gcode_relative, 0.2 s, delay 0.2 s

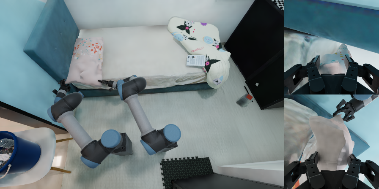R 685 418 35, 31 93 19, -59 3 81, 60. L 679 764 66, 96 6 -26, 24 28 93, 53. Camera -149 -3 1231, 46 -3 -89, -8 -100 -1

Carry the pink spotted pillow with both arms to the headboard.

T1 G91 G1 X0.0 Y0.0 Z-1.9 A0.0 B0.0 C0.0 S20.7
T2 G91 G1 X0.0 Y0.6 Z-1.2 A0.0 B0.0 C0.0 S20.7
